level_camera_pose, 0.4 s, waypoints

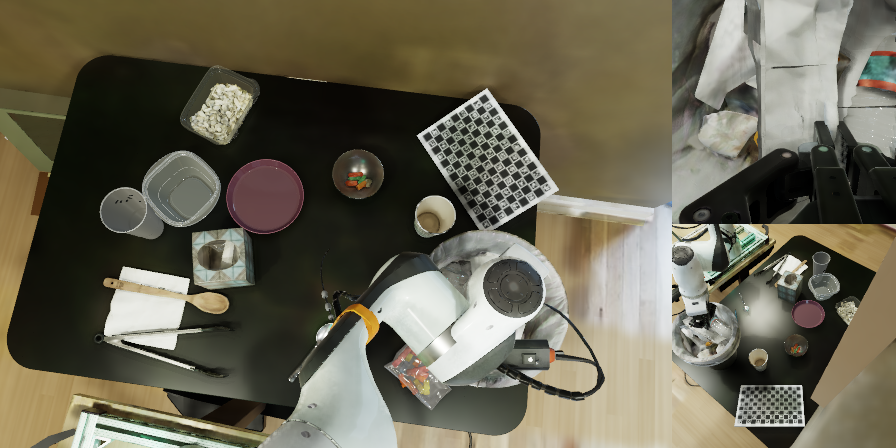R 252 914 50, 14 99 -1, -99 15 1, 9. Camera 1188, 0 98 22, 100 0 0
R563728263514599499401515501009

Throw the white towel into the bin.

R562728263514599500401514501000
